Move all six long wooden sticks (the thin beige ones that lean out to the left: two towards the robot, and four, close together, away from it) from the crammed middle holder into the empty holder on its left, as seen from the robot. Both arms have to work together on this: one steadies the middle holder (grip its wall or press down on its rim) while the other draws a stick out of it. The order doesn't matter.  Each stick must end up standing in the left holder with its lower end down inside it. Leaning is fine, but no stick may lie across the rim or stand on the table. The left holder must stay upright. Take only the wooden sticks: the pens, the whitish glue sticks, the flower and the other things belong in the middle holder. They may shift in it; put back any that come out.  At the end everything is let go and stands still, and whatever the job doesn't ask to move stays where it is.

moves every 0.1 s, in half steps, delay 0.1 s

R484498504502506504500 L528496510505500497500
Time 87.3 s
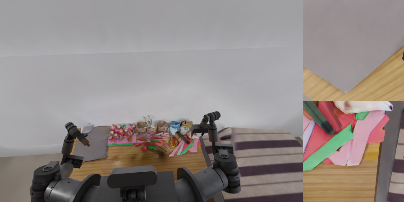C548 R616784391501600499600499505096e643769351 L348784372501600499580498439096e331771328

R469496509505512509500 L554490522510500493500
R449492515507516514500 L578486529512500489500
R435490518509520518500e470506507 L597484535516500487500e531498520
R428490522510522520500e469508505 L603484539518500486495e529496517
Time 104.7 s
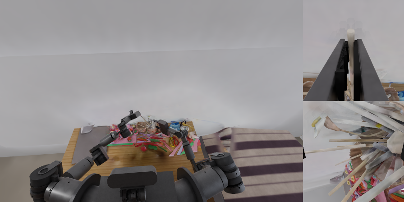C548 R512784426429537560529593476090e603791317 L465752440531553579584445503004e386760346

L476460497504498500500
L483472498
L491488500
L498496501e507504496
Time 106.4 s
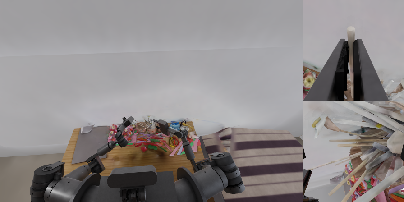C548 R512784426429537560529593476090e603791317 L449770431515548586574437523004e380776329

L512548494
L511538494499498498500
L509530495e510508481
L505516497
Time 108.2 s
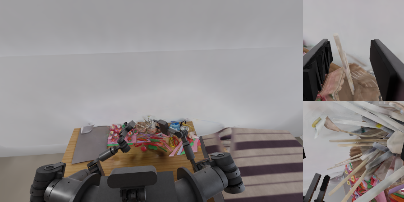C548 R512784426429537560529593476090e603791317 L454777424517552584573436524031e383778324

L585510508478526493490
L595524527476530492492
L585518530478526493500
L575516527479522495500
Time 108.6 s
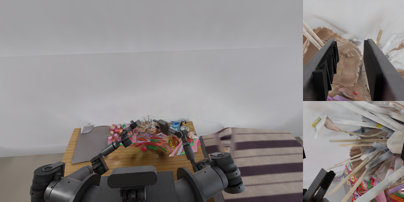C548 R512784426429537560529593476090e603791317 L473781427536564568574436520023e390772331

L556512521485518497500
L536506513492512497500
L519504506495506498500
hold
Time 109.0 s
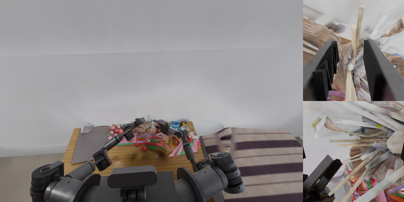C548 R512784426429537560529593476090e603791317 L482783430544568558575436518022e394766337

hold
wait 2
L506510508503496501500
L513520516504492503500
L515522515501494502500
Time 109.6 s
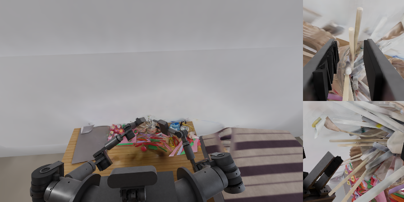C548 R512784426429537560529593476090e603791317 L483786432541568561575437520022e395765337

L512518514
L509516513
L509514513
L505508506500500500484e497490511
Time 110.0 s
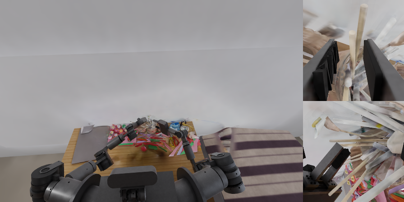C548 R512784426429537560529593476090e603791317 L486789435541568561575437520022e397764338

L503502501500500500484e494494510
hold
hold
hold
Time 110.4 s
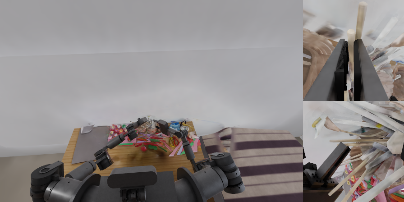C548 R512784426429537560529593476090e603791317 L486789435541568561575437520005e397763339

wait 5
L489482501503498505500
L481466503508496512500
L473448505513494511500
L466434504514492513500
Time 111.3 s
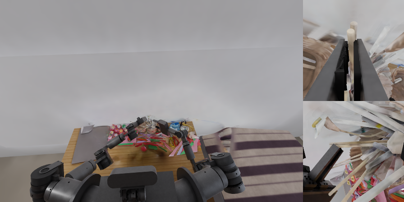C548 R512784426429537560529593476090e603791317 L482782436534567566578441519005e397762340

L462426504513494511500
L462420504512496510500
L460422505509496509500
L460420505506498508500
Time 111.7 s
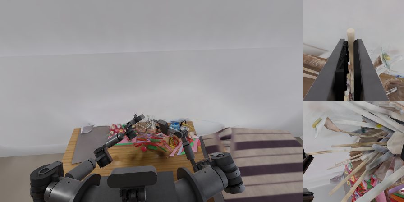C548 R512784426429537560529593476090e603791317 L473766437526564573582446518005e395759344

L464430505505498504500e485476528
L471440504504498503500
L477456503
L486470503503500501500
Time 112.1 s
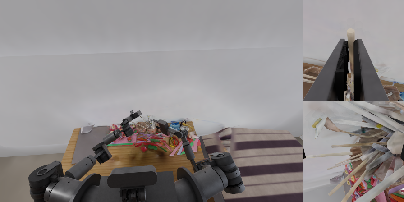C548 R512784426429537560529593476090e603791317 L467753437523563574583448518005e394755348

L494486501
hold
hold
hold
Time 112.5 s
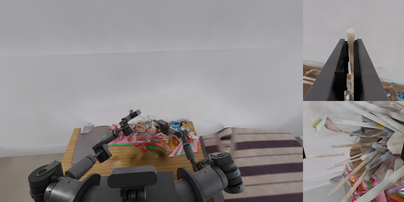C548 R512784426429537560529593476090e603791317 L466751437523562575583448517005e391756348

L477506490503498496500
L453512479505496493500
L436532468506492490500
L428550461509490486500
L458576470508492489500
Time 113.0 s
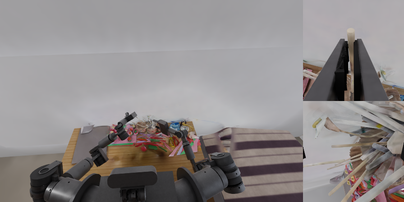C548 R512784426429537560529593476090e603791317 L453757431524555580578440518005e383765341

L486594478504494491500
L501592484503494494500
L507588487503496494500
L511568490502498495500
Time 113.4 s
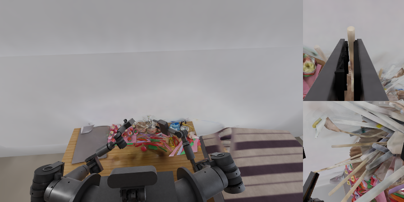C548 R512784426429537560529593476090e603791317 L453775428524550583573434518005e376777328

L510554493e503520467
L509538495502498499500e507514474
L510532497
L506518499
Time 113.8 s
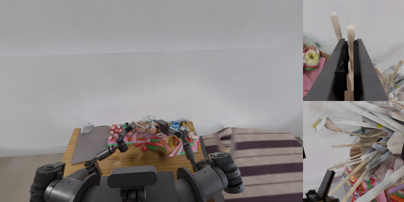C548 R512784426429537560529593476090e603791317 L455785427523549584573434519005e376780323

L502506499
hold
hold
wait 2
L502500499499500498530
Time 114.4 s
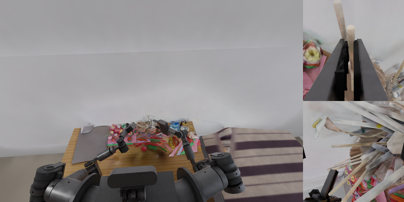C548 R512784426429537560529593476090e603791317 L455785427523549584573434519005e376780322

L500500500499500498530
L500500500500500500508
hold
hold
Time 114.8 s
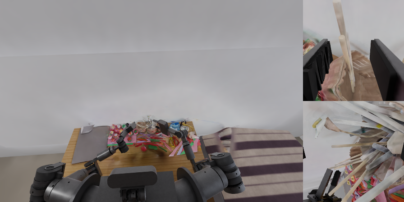C548 R512784426429537560529593476090e603791317 L455785427523549584572433519035e376781322

hold
L494488480
L490478463
L520476474490504498493
L551476489479508499493
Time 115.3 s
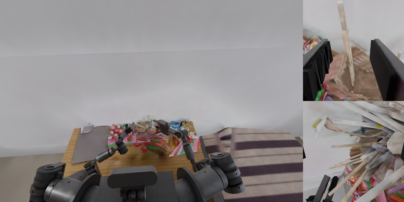C548 R512784426429537560529593476090e603791317 L456782422525553581572434521031e379779323

L574482518475510499490
L588492540472512499492
L580492542477510499500
L569492538479508499500
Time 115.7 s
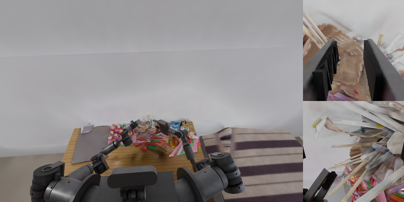C548 R512784426429537560529593476090e603791317 L473781428531568567574439528023e391769334

L550494528484506499500
L534494518490504498500
L518498509
L504496503
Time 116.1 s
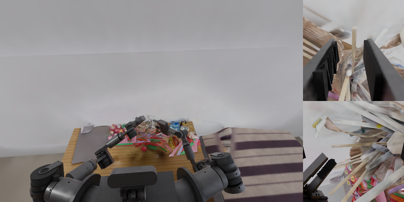C548 R512784426429537560529593476090e603791317 L480780432533573560574441531022e399761340

hold
hold
L505512509501502502500
L512522519502504504500
L512522519
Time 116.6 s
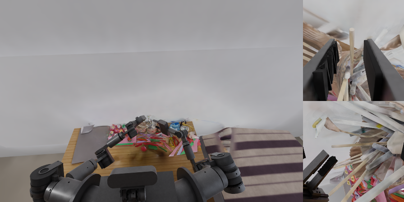C548 R512784426429537560529593476090e603791317 L482783434533573560575441530022e399760341

L508520516
L507518514e495490512
L506516512e493490513
L500508509501502502484
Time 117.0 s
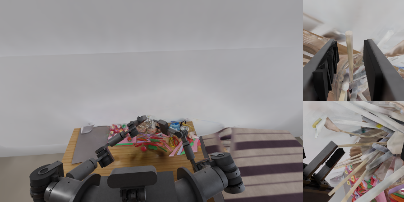C548 R512784426429537560529593476090e603791317 L484787437533573560576442529022e400758342

L501502502500502500484
hold
hold
hold
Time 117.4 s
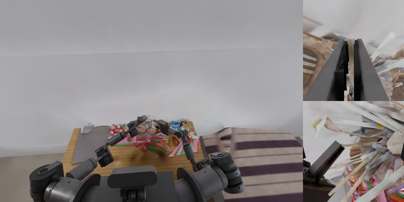C548 R512784426429537560529593476090e603791317 L484787437534573559576442528005e399758343

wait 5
L489482501505496504500
L480466501509494509500
L474448502510494511500
L466434504511494512500
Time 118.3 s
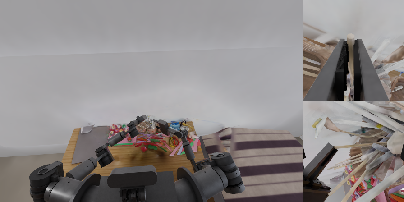C548 R512784426429537560529593476090e603791317 L480780437527572564579445528005e399757344

L463426506510496511500
L460422505509496509500
L462422504507496505500
L462420504507496505500e482472530
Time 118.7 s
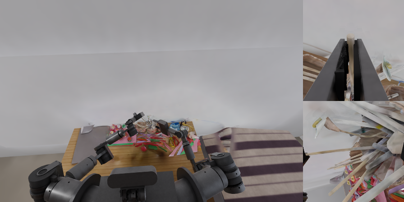C548 R512784426429537560529593476090e603791317 L471764438520569570581449527005e397753348

L464430505506498503500e482474527
L469440505504498503500
L479456502
L488468502503500501500
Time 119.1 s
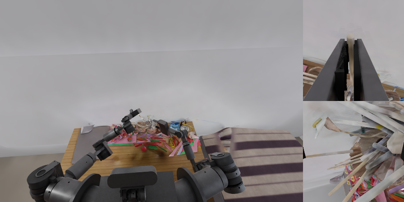C548 R512784426429537560529593476090e603791317 L464750439517567572582450527005e395748353

L494486501
hold
hold
hold
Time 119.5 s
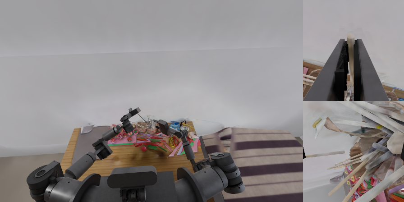C548 R512784426429537560529593476090e603791317 L464749439517567572582450527005e393749352

L483504489501498497500
L466508477504496495500
L446518465507494492500
L434526455507494487500
L451554462505492488500
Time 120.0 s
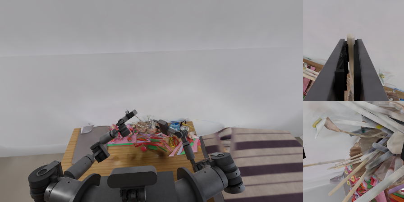C548 R512784426429537560529593476090e603791317 L453752432519562576578444527005e386758347

L470574468506492490500
L489582479505494493500
L502586486503496494500
L507576487502498495500
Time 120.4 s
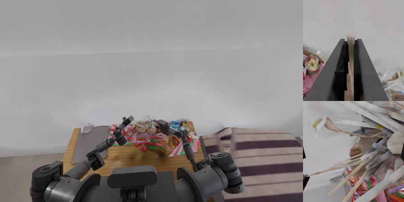C548 R512784426429537560529593476090e603791317 L450768427519557580573437528005e378770337

L508566489500496496500
L508550494
L509540495502500499500
L510530497e503514476
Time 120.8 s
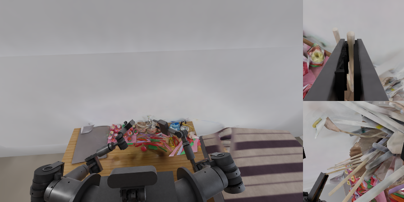C548 R512784426429537560529593476090e603791317 L452780426519556581571435528005e376775330

L508528498501498497500e508512480
L505514497
L501504497
hold
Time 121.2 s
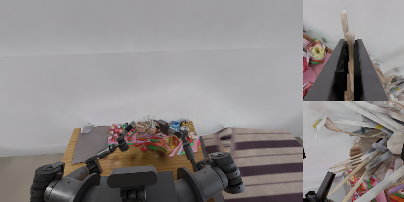C548 R512784426429537560529593476090e603791317 L453783426519555581570434528005e376777327

hold
hold
L500500500500500500530
L500500500500500500530
L500500500500500500508
